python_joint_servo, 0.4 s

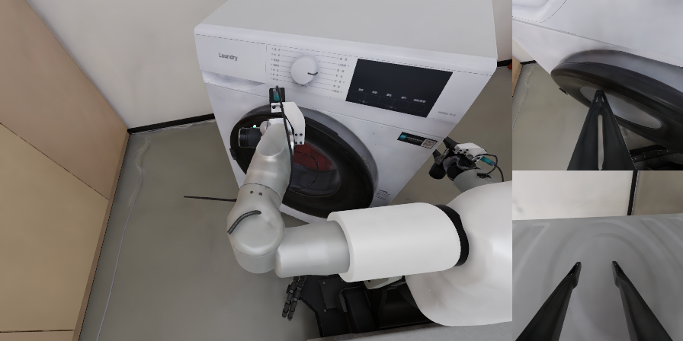R joints -7 -6 -4 19 96 6 -1, 361 -218 489, 99 -10 -11, -11 3 -99, 41. L joints -37 95 -40 -22 -95 12 23, 324 297 693, 86 -14 -49, -16 -99 1, 0. Camera -78 354 1081, 58 3 -81, -11 -99 -11
right.servo_j([-0.128, -0.103, -0.070, 0.339, 1.672, 0.111, -0.026])
right.gripper.move(0.041)
left.servo_j([-0.637, 1.651, -0.695, -0.389, -1.650, 0.218, 0.395])
left.gripper.move(0.000)

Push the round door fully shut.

left.servo_j([-0.653, 1.606, -0.684, -0.381, -1.620, 0.241, 0.430])
